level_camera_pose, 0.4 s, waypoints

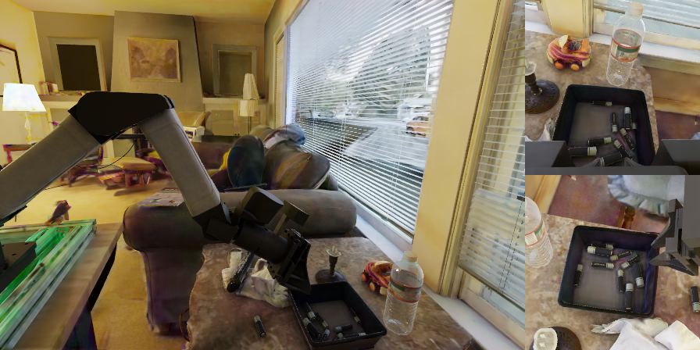R 98 377 478, 85 52 11, 22 -15 -96, 27. Camera 500, 1 26 97, 100 -3 0
R525594370585552511522485404027

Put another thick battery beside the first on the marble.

R546609363582557497518469407021
